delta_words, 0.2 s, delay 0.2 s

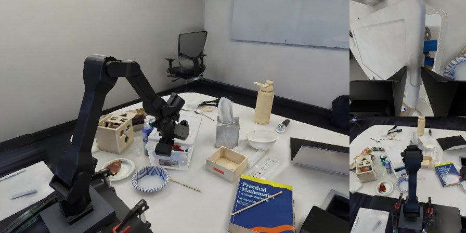R -34 499 792, 8 83 55, -22 56 -80, 22. Camera 646, -1 44 90, 100 3 0

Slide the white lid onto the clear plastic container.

R left 14 down 14 near 24 tipright 2 close 6
